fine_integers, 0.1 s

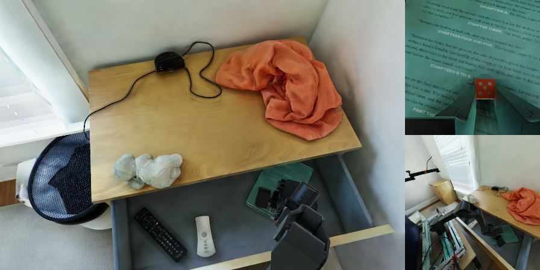R 387 -284 -187, 54 -18 -82, -31 -95 1, 11. Camera 155 2 753, 46 -2 -89, -6 -100 0
38711,-28404,-18661,28719,-4533,8901,1075

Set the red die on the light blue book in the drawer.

38587,-28304,-18816,28761,-4569,8829,3232
